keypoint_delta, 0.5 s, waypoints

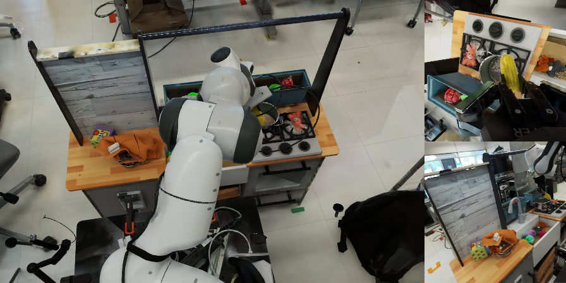R 161 1089 836, 41 91 7, -84 40 -37, 29. Camera 1271, 0 84 54, 100 0 0

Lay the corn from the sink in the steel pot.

R542520542475513488522490512
